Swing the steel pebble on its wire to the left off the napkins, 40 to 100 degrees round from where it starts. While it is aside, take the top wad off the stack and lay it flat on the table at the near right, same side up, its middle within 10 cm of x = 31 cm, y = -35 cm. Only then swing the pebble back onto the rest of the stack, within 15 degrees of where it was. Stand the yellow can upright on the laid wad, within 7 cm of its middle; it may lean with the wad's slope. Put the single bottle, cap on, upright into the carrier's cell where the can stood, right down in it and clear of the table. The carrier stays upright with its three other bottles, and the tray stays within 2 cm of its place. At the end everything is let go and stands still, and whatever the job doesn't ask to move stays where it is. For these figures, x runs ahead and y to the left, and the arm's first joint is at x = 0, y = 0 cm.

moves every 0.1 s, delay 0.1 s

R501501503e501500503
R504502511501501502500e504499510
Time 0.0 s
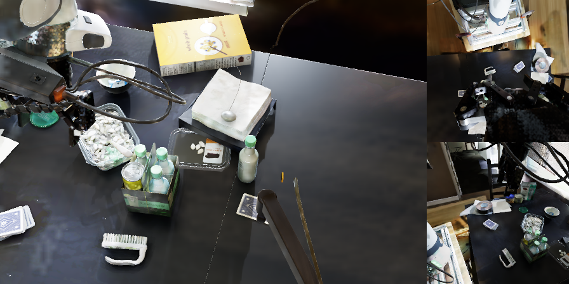C553 R435648365481596477407490535088e406566270

R509505524502503504500e508498523
R516508540504505507500e512498538
R524512556506507509500e517499554
R534518569507508510500e521502570
R545525579507510509500e523507583
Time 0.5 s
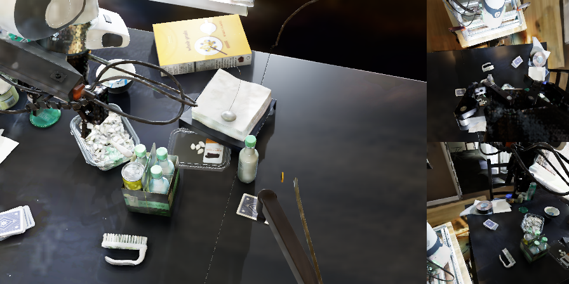C553 R439651374475595483410484540088e409566278

R556532585507511507500e523514593
R568539588507511503500e523523599
R579545588507511499500e522533602
R586549587507510495500e518543602
R588550584507508490500e514551599
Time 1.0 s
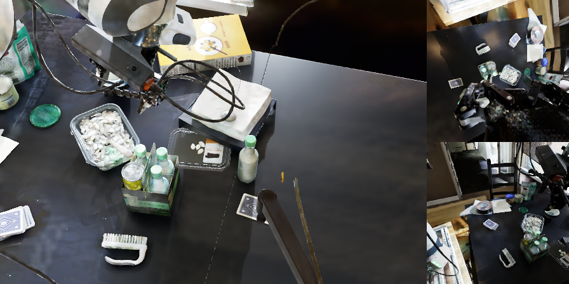C553 R461664401467595498419473552088e416572307

R587550581506505486500e510559594
R584548576506503482500e506565587
R578545571505500480500e503569578
R569541566504497479500e501570568
R558535561503494480500e500568558
